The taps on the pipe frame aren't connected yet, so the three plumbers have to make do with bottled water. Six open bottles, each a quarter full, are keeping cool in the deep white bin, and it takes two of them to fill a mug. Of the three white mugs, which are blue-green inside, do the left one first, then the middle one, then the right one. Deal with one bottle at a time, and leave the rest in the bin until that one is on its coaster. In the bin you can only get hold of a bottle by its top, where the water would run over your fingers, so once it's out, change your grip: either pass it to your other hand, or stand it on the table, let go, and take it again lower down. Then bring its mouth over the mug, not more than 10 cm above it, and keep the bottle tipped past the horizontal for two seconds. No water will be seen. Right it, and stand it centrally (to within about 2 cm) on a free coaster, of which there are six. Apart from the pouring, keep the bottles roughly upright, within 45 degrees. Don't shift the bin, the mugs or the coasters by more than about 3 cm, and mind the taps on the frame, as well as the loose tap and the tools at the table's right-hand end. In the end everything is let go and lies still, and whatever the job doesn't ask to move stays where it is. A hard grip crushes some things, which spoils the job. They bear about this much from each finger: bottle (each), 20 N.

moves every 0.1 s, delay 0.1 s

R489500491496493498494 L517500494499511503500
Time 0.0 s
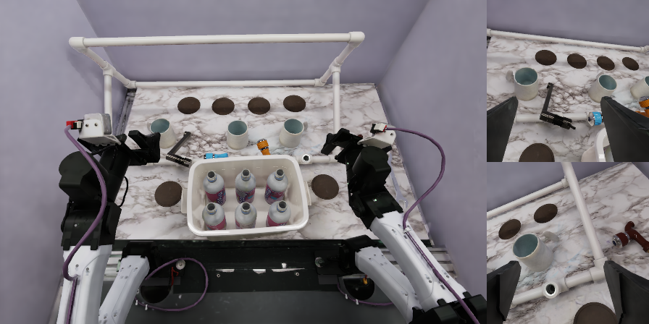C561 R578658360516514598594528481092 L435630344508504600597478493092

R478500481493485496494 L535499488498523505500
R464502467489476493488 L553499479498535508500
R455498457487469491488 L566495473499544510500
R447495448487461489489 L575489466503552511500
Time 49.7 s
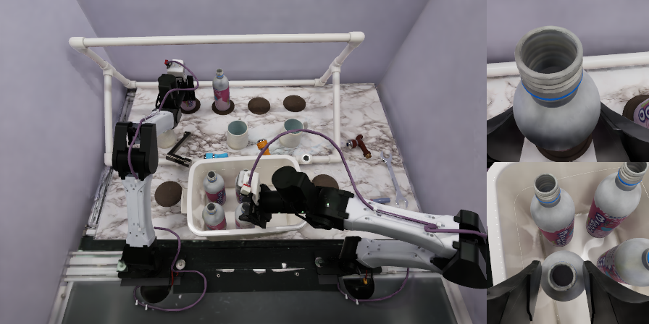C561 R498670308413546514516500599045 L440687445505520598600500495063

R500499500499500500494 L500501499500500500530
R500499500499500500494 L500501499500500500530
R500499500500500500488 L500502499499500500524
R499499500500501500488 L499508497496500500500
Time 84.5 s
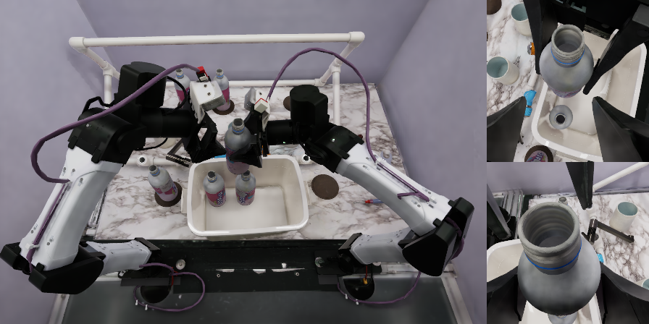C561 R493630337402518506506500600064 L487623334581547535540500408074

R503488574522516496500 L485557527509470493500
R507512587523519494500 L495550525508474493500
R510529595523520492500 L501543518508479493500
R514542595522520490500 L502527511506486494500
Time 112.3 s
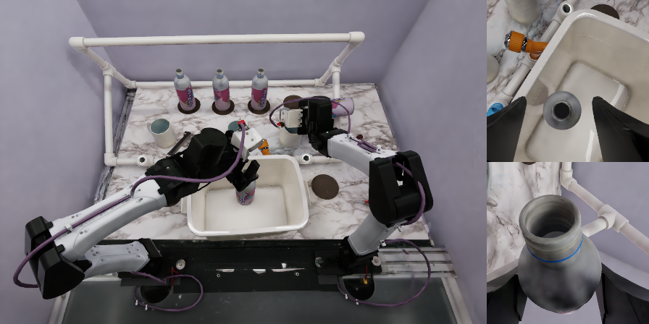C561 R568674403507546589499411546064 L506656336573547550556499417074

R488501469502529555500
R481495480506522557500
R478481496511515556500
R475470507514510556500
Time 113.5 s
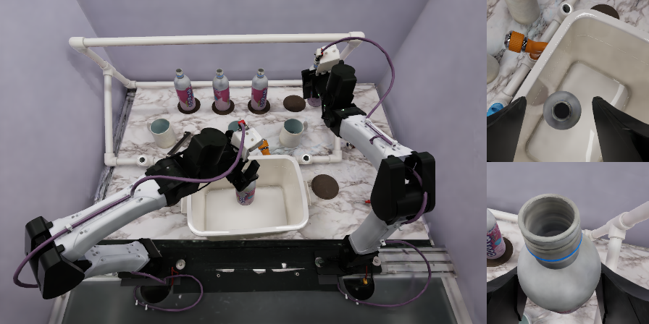C561 R561650419488513599597481514064 L506656336573547550556499417074

R485539558508496519500
R486557556498497515500
R488555552489498508500
R490550549483499504500
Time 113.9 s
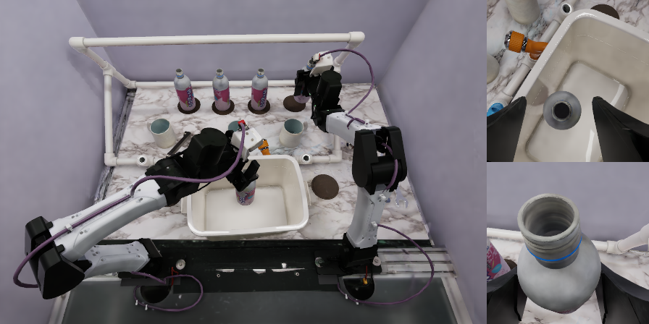C561 R557668436485508599599497515064 L506656336573547550556499417074

R493535538487500501500
R496527529492500500500
R499523514494500500500
R500520507495500500500
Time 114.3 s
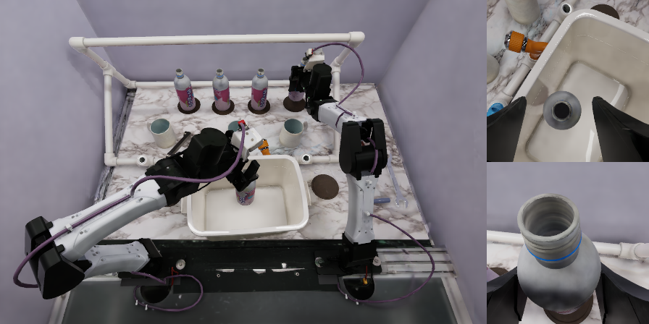C561 R555676448485515598599500516064 L506656336573547550556499417074

R500514504496500500500
R500505504
R500504504
R500504504
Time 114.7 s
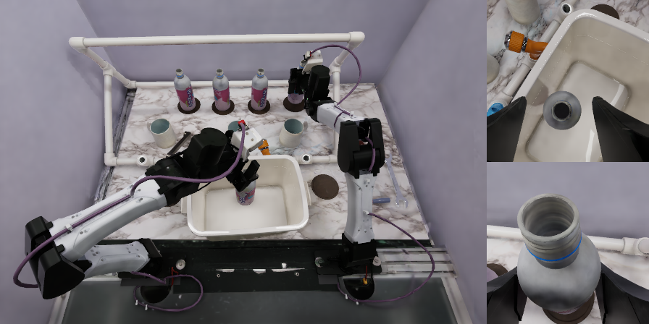C561 R555679449485518597599500516064 L506656336573547550556499417074

R500504503
R500506501
R500506500
R500504500
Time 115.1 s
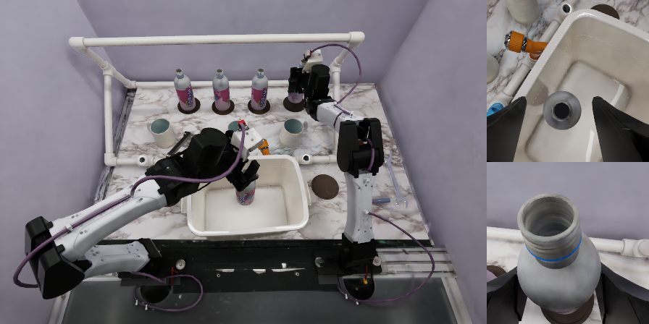C561 R556680450485519597599500515064 L506656336573547550556499417074

hold
hold
R500497500
R500497500
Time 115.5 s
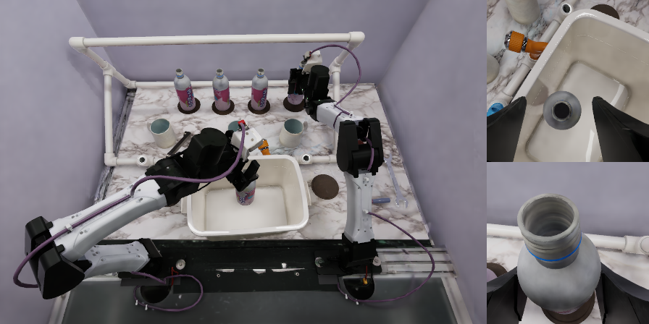C561 R555681450485520597599501516064 L506656336573547550556499417074

R500497500
R500497500
R500497500
R500497500
R500497500
R500502500502500500500 L502509501502500499494
R500507501503500500500 L504517503503500498494
R500511501 L505528503503500498488
R500517500 L504531502503500498488
R500524498499500500500 L503525501502500499488
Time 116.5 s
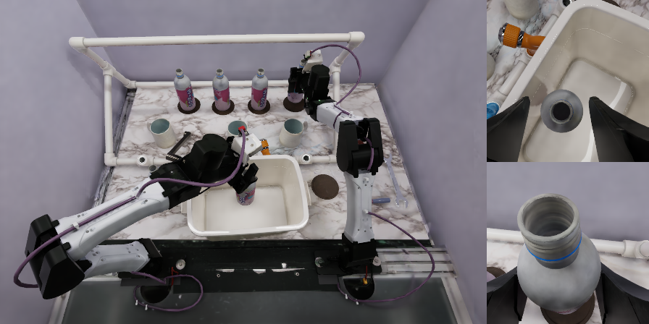C561 R555679451484516597599501516064 L506664336573547549556499417061

R500528496496500499500 L501521499500500500488
R501526495496500499500 L502510500501500500488
R501522495496500499500 L502504500501500499491
R501520495497500499500 L502501500
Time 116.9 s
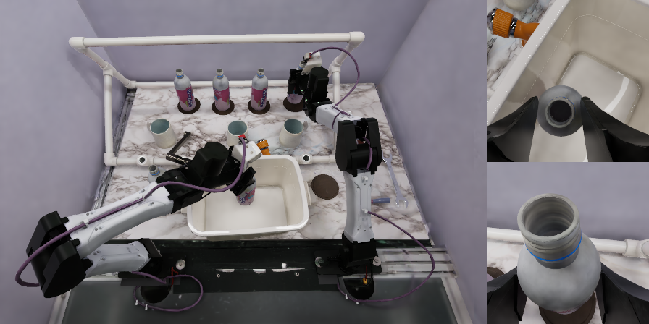C561 R555682451484516597599501516064 L506670336573548549556499417047

R501519496497500499500
R500519496497500499500 L501502499
R501518496497500499500 L500502499
R500517496 L500502499
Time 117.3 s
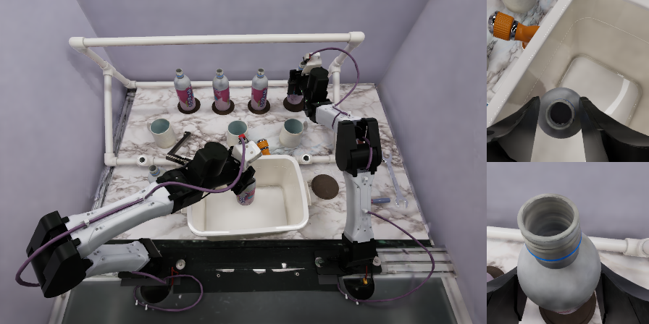C561 R555683450484517597599501516064 L506669336573546549556499417045

R500512497
R500504499
R500498500
R500498500
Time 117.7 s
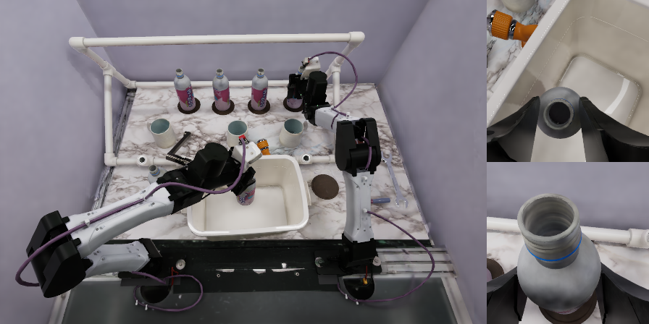C561 R555687449485520597599501516064 L506670336573547549556499417045

R500498500
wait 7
R500499500500500500529 L500500500500500501494
R500498500500500500529 L500500500500500500494
R500499500500500500524 L500500500500500500488
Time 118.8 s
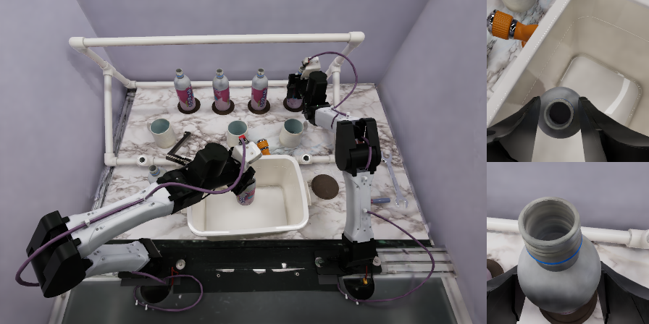C561 R555687449485519597599501516079 L506670336573547550556500417042

L500501499500500500488
L500500499500500500488
L500500500500500500488
L500500500500500500488
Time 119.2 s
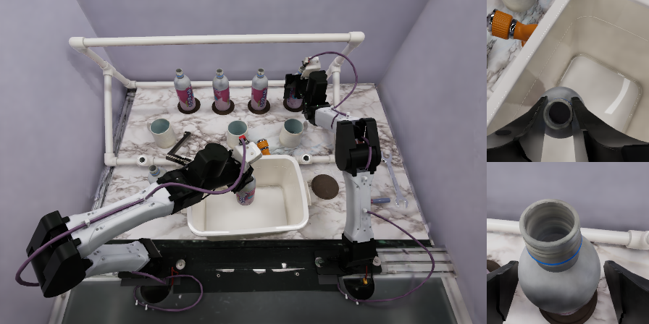C561 R555687450485519597599501516092 L506670336573547550556500417027

L500500500500500500488
L500500500500500500494
L500500500500500500494
R501486488500498500500 L498486495497502502494
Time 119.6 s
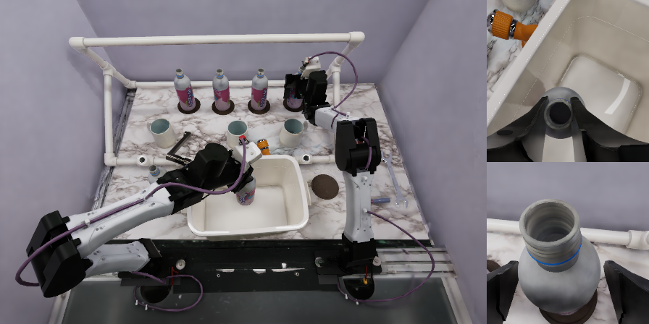C561 R555687450485519597599501516092 L506670336573547550556500417026

R501472476501496500500 L496472489494504504504
R501464456499492500500 L493452484491506507500
R500447444501488500500 L492432482490508507500
R495438432502482501500 L493415483492511504500
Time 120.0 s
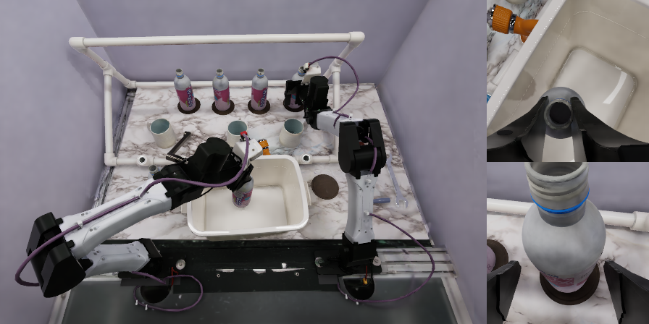C561 R556689441481525595598502519092 L505664334571553546556498417026

R490442424502477501500 L491411483493513504500
R483453418500473500500 L487416481493517504500
R476463414498469500500 L484420479494520503500
R472469413497467499500 L490430481499524499500
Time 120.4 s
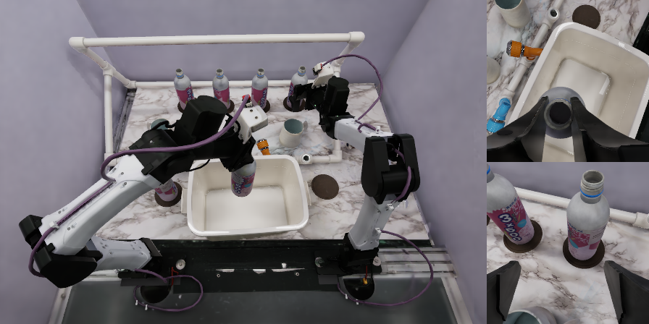C561 R554671419464523590593502537092 L506634333575554538548496412026

R469471411496466500500 L496438482503527495500
R469472410496466500500 L505456488506525493500
R468475409495466500500 L512467494507521492500
R467475409495465500500 L510485501505512495500
